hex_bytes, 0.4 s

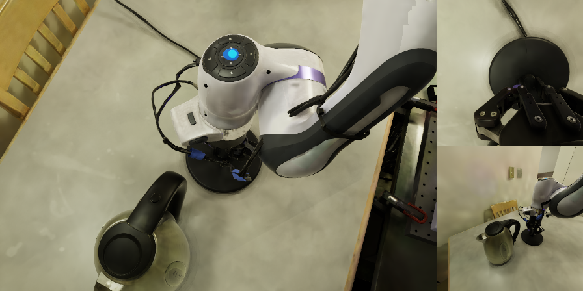R 11 768 281, -1 100 0, 89 1 -46, 26. Camera 803, 0 93 36, 100 0 0

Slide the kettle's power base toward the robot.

7FA8027FE800800800FFD
